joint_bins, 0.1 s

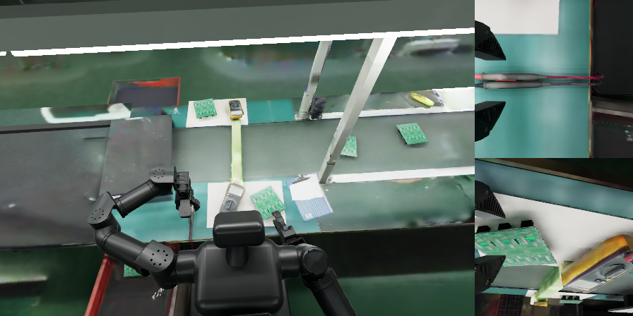R joints 67 -22 -6 -149 76 1 21, 284 -195 52, 83 23 -50, 48 14 86, 49. L joints -81 62 -87 -114 -14 -35 -86, 346 220 67, 3 1 -100, -1 100 1, 54. Camera -199 1 1319, 55 -2 -83, -6 -100 -1

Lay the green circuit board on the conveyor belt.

127 128 129 130 129 128 128 77 128 128 128 128 128 128 128 131
